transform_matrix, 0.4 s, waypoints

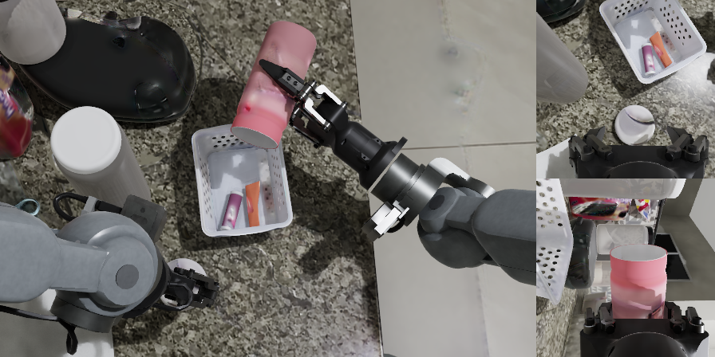R 562 -20 152, 65 75 11, -9 -7 99, 64. L 332 104 62, 19 -13 -97, -40 -92 4, 89. Camera 113 -1 1072, 32 -2 -95, -5 -100 0
right matrix: -0.750 -0.094 0.655 0.562 0.661 -0.066 0.748 -0.020 -0.027 0.993 0.112 0.152; gripper: 0.064
left matrix: 0.896 -0.398 0.195 0.332 -0.379 -0.916 -0.130 0.104 0.230 0.042 -0.972 0.062; gripper: 0.089

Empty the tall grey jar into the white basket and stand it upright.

right matrix: -0.691 0.158 0.705 0.567 0.668 -0.232 0.707 -0.032 0.275 0.960 0.055 0.142; gripper: 0.023
left matrix: 0.866 -0.388 0.316 0.327 -0.353 -0.921 -0.163 0.102 0.354 0.029 -0.935 0.074
